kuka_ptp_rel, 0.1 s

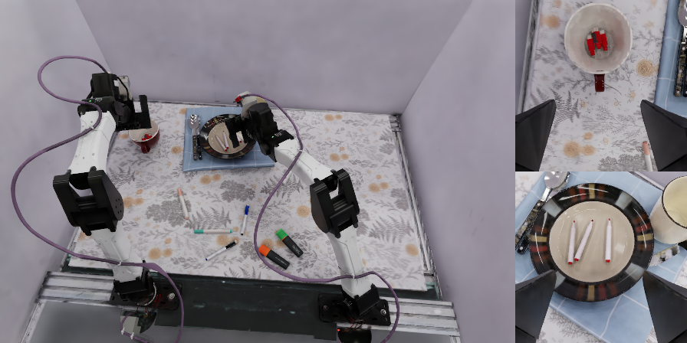R joints 34 133 113 -8 -3 -1, 536 66 133, 70 54 -47, 60 -80 0, 91. L joints 13 111 106 -46 0 0, 477 418 188, 62 15 -77, 24 -97 0, 90. Camera -132 -20 943, 53 2 -85, 7 -100 1

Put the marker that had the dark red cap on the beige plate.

R: PTP_REL {A1 0.02, A2 0.02, A3 -0.02, A4 0.10, A5 0.05, A6 -0.01}
R: GRIP(91.2)
L: PTP_REL {A1 0.00, A2 0.05, A3 0.13, A4 -0.09, A5 0.00, A6 0.00}
L: GRIP(91.2)
